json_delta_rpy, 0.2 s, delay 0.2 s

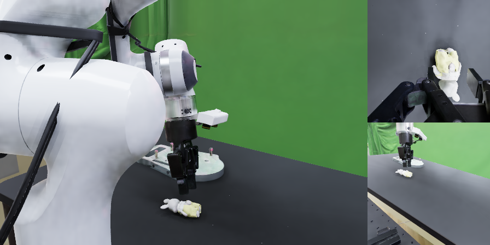R 416 153 63, -12 -27 -96, -92 -33 21, 48. Camera -213 -379 488, 72 62 -30, 65 -76 0

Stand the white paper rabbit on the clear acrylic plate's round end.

{"arm": {"position": {"x": -7.9, "y": 9.8, "z": 0.0}, "rotation": {"roll": -6.7, "pitch": -3.7, "yaw": 1.6}, "grip": 0.62}}
